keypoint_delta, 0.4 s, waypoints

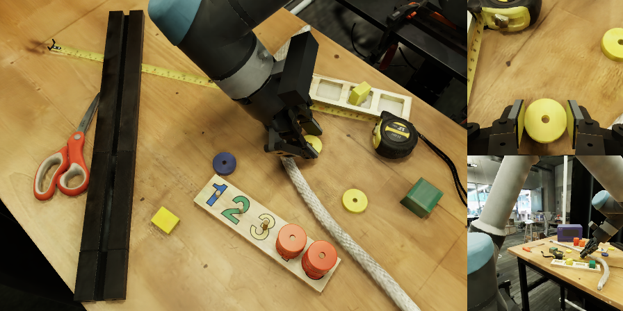R 109 512 291, 60 79 -15, -25 0 -97, 33. Camera 538, -1 89 46, 100 1 0

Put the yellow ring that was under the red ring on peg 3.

R498471499497501485503501510
